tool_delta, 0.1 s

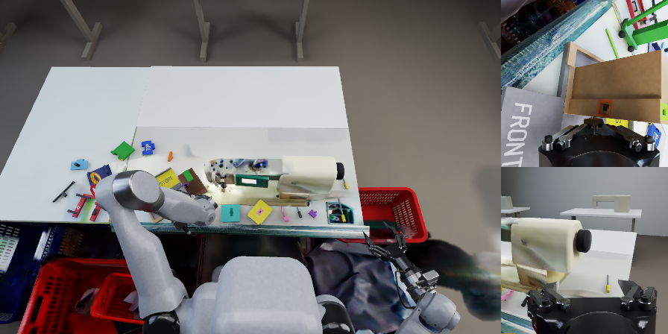R 432 982 225, -34 29 90, 94 1 35, 88. L -378 1136 388, -63 67 39, -47 -73 49, 0. Camera 1171, -2 90 44, 100 2 0

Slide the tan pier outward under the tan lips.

L507500501500500500500
